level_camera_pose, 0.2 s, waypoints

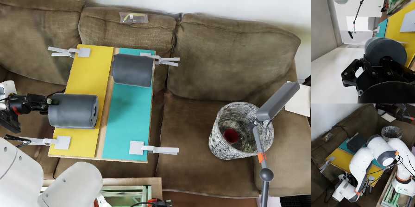R -326 779 352, 100 -1 -1, 1 100 -1, 46. Camera 1413, 6 90 43, 100 -6 0
R419695338600499499501600499046

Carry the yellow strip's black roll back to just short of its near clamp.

R418696338600500497500600499007
